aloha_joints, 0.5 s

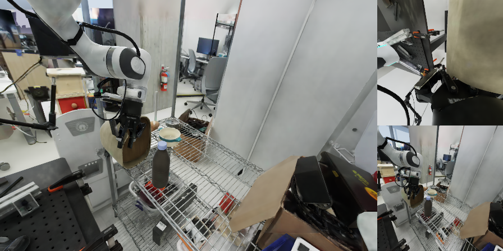R joints 0 27 17 -109 -19 106 114, 495 85 179, -38 -31 -87, 92 -1 -39, 36. Camera 310 -390 559, 64 60 -49, 73 -67 13
[-0.005, 0.465, 0.299, -1.902, -0.340, 1.847, 1.991, 0.41]

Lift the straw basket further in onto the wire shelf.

[-0.009, 0.459, 0.302, -1.906, -0.338, 1.846, 1.990, 0.40]
